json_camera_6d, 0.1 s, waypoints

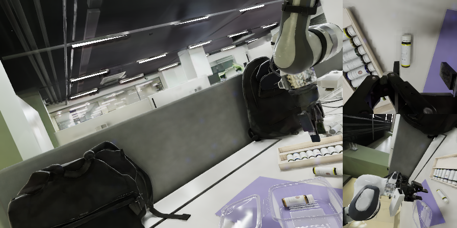R 464 67 664, 37 93 6, -71 33 -62, 56. Camera 418, -36 -93 -7
{"arm": {"position": [0.464, 0.067, 0.664], "rotation": [0.595, -0.186, -0.782, -0.712, 0.328, -0.621], "gripper": 0.056}}

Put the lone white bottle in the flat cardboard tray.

{"arm": {"position": [0.488, 0.121, 0.683], "rotation": [0.614, -0.188, -0.767, -0.701, 0.317, -0.639], "gripper": 0.056}}
